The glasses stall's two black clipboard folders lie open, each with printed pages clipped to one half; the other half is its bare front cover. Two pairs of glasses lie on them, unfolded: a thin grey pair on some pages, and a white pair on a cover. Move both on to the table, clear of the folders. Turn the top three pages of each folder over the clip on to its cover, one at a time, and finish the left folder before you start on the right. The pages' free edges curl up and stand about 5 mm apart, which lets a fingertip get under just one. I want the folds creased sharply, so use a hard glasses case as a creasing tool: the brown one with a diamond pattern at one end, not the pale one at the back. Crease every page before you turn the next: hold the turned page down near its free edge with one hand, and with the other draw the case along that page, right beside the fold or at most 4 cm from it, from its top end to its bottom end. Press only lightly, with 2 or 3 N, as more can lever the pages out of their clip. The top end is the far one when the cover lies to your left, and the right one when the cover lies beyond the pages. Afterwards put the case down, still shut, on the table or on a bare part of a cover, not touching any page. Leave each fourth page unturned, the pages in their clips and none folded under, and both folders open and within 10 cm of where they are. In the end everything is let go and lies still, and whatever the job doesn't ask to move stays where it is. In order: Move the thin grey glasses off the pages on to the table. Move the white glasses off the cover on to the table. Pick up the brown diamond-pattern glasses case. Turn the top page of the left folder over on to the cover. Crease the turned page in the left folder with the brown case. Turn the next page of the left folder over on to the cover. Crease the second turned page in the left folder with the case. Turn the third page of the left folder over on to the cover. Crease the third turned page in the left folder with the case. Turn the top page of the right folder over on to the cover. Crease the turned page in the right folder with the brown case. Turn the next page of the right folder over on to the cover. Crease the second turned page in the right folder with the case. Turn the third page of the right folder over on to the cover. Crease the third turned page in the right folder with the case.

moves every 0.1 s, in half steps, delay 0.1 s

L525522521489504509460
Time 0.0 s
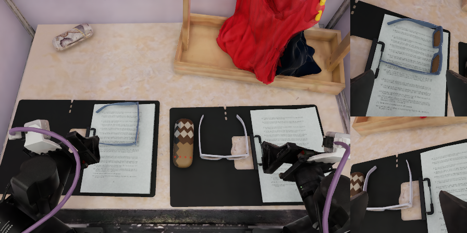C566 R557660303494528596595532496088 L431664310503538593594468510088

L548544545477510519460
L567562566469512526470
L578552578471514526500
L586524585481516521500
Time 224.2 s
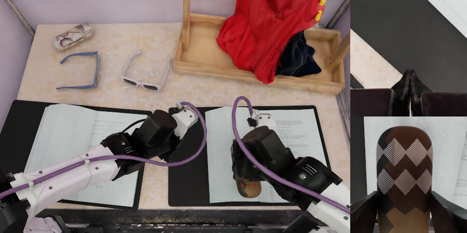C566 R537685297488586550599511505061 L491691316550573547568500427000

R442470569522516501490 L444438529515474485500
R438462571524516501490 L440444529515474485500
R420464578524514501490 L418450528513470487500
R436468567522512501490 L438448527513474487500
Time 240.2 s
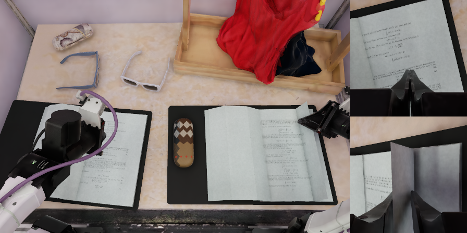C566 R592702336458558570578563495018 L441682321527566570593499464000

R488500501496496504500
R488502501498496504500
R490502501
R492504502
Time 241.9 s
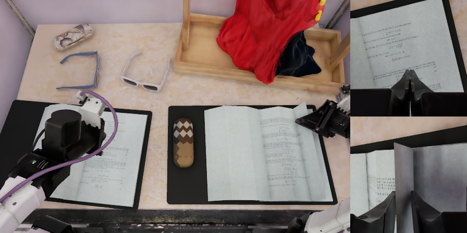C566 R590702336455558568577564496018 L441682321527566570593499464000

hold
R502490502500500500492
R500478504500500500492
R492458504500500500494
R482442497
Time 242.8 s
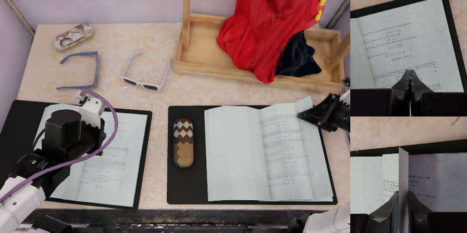C566 R587691338454556569577563500010 L441682321527566570593499464000

R422438492493508490500
R418456490491510487500
R445484487489514489500
R445504485489516489500
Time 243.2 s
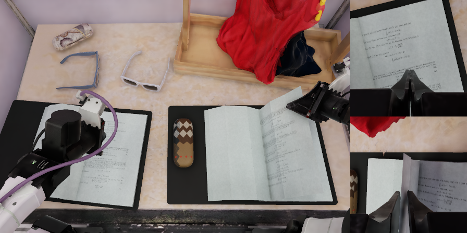C566 R573678339454556569580559505010 L441682321527566570593499464000

R445518487491520487500
R454518490493518488500
R450512497499516484500
R464512504501518484500
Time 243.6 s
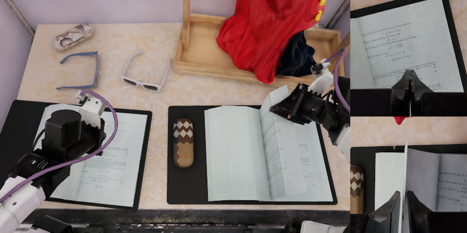C566 R562679337456560567582557503010 L441682321527566570593499464000

R466516504501518482500
R478512503501516486500
R490510505503518486500
R496510506505518486500
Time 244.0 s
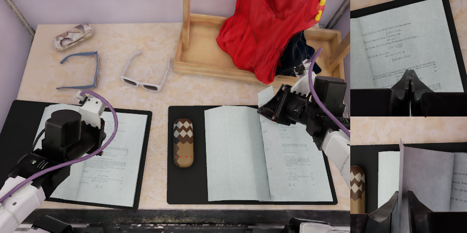C566 R554681337460563567585552502010 L441682321527566570593499464000

R490512503505516488500
R490510501505514488500
R496506502505514490500
R500504504505514490500
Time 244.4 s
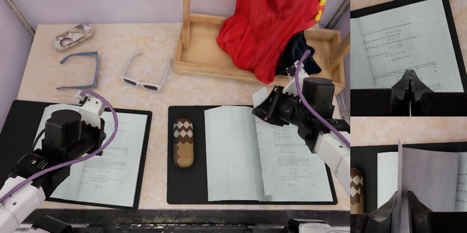C566 R551683337463565567587549500010 L441682321527566570593499464000

R498504502505514490500
R498506502505512490500
R500506502505512490500
R506504502504512492500
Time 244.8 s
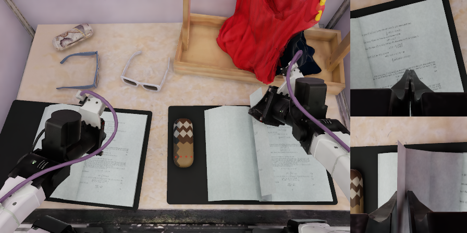C566 R548683337465566567589547500010 L441682321527566570593499464000

R510502503504512494500
R512502501504512494500
R512502501504512496500
R512502501504512496500
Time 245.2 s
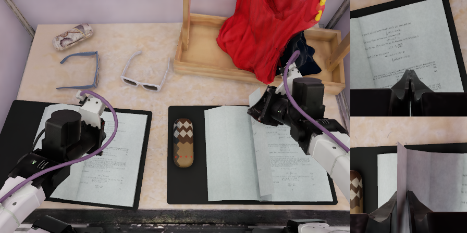C566 R548683338467566568589546500010 L441682321527566570593499464000

R510502499504510496500
R508500498502508496500
R506496502504506496500
R504496504
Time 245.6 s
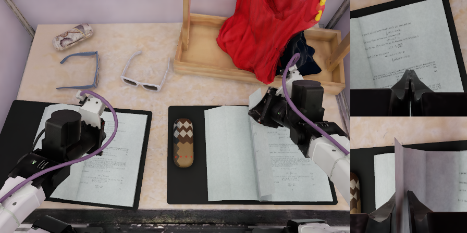C566 R549684337470566569590544497010 L441682321527566570593499464000

hold
hold
hold
hold
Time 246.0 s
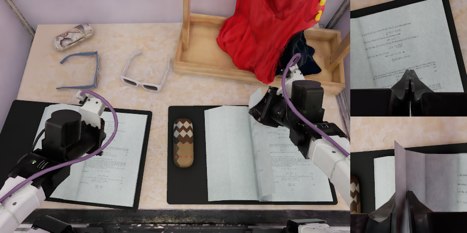C566 R549683338471565571590544496010 L441682321527566570593499464000

hold
R476502499500500496540
R452502499500500492540
R432504500501500490540
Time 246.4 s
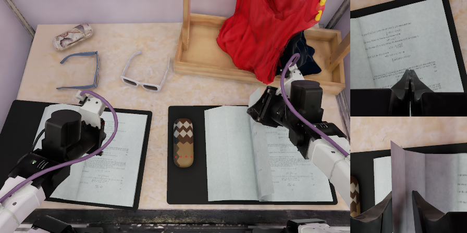C566 R548684338472565570590543497035 L441682321527566570593499464000

R430504502503504488539
R437514509505510488534
R437524515505512490519
R435534517507514488500
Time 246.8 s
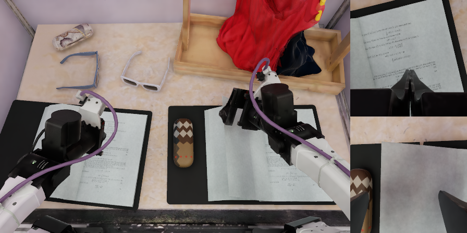C566 R534684336472565570592538502086 L441682321527566570593499464000

R435540515507514488500
R430532504513516479500
R428528494520518471500
R421524482522518461500
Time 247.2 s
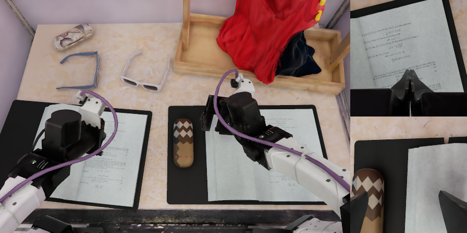C566 R520690334476565572595531503087 L441682321527566570593499464000

R417522476522518457500
R423514480522520457500
R429504486522522459500
R462502494516522467500
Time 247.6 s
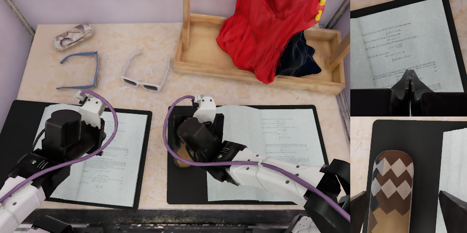C566 R502695326486561578599513507087 L441682321527566570593499464000

R490506497512522471500
R520506503505520478500
R526504507503516482500
R524504507501512486500
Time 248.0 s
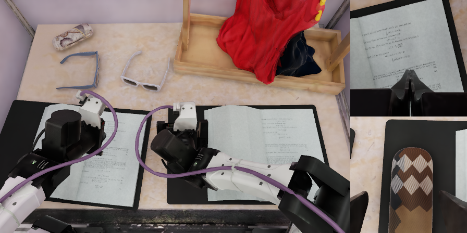C566 R496695325496558582600505502087 L441682321527566570593499464000

R516502507501508488500
R514502507501506488500
R512502507501506490500
R510504505501504490500
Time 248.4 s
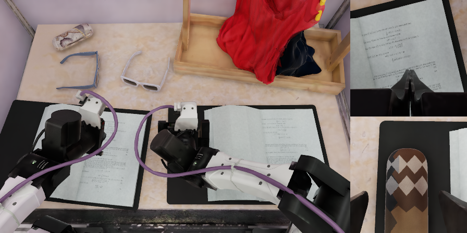C566 R497695325499557582600502500087 L441682321527566570593499464000

R510506503498504492500
R508506500
hold
hold
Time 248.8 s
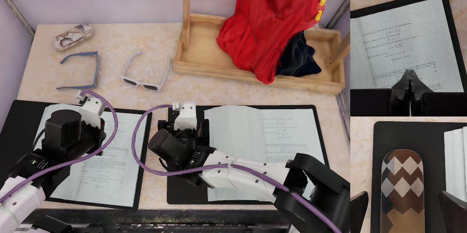C566 R498695326503557582600498498087 L441682321527566570593499464000

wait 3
R494510492502498502500
R493520484
R491528478502496502500
R493528480
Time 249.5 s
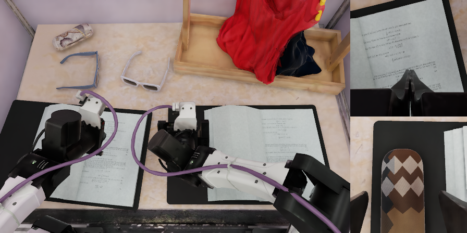C566 R498696325503557582600499498087 L441682321527566570593499464000

R499532486
R502530494
R502530494
R504532494
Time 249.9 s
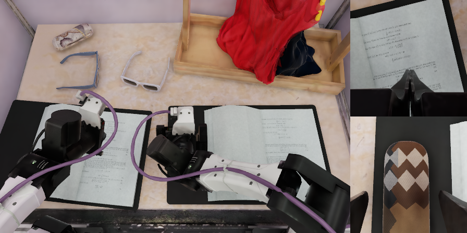C566 R497699323502557582600498499087 L441682321527566570593499464000

R502530494
R502530494
R502526494
R502520494
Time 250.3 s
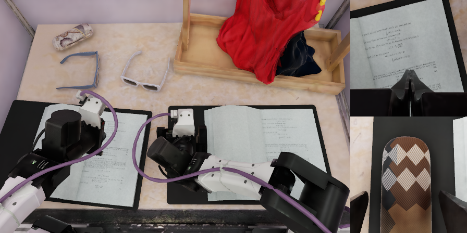C566 R497702323502557582600498499087 L441682321527566570593499464000

R502514494
R502510494
R504510494
R504512492
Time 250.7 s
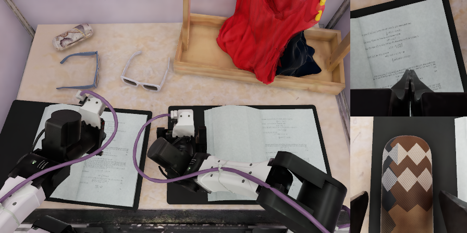C566 R497703323501557582600499499087 L441682321527566570593499464000

R504510492
R500506496
hold
hold
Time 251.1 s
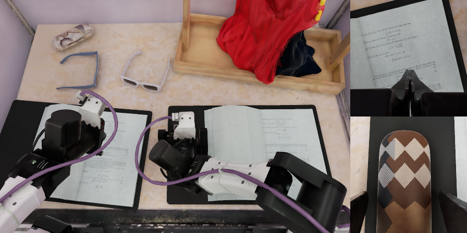C566 R497704323501557582600499499087 L441682321527566570593499464000

hold
hold
hold
R502500498498500500460
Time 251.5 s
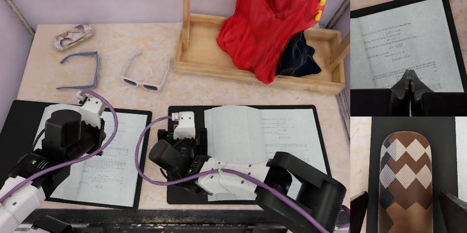C566 R497704323501557582600499499087 L441682321527566570593499464000

R502500498498500500460
R502500498498500500460
R502502498498500500460
R502502498498500500460
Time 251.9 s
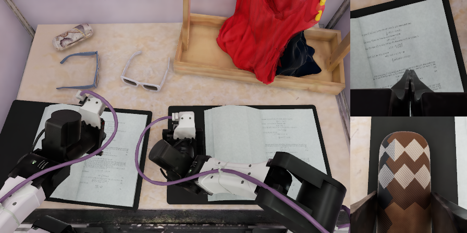C566 R497704323501557582600499499061 L441682321527566570593499464000

R500500498498500500460
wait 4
R498470500
R496440500
R496436500
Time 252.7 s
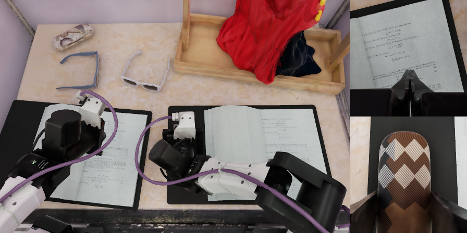C566 R497704322502557582600498499061 L441682321527566570593499464000

R490410503
R482390507506498508490
R480400507506498508490
R499412512505498510490 L530506500500506500500
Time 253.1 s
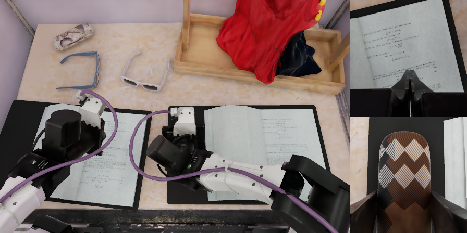C566 R498696322504559581600495498061 L441682321527566570593499464000

R523428513503498510490 L560510499500514500500
R543438516501498510490 L588514501500518500500
R537450516501498510490 L572506504502514498500
R555466521502498508490 L569496512506510494500
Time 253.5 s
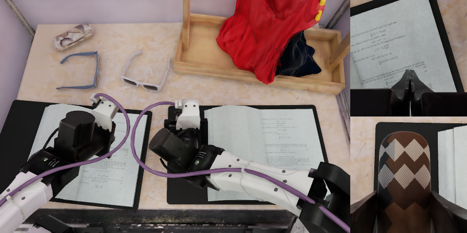C566 R500687323502559581600500498061 L449686320532569565590500456000

R563484521499496510490 L575486518508508492500
R581492524499494510490 L593488517508512492500
R555480527503494512490 L577488514508510494500
R540468532507492518490 L575488514508510494500
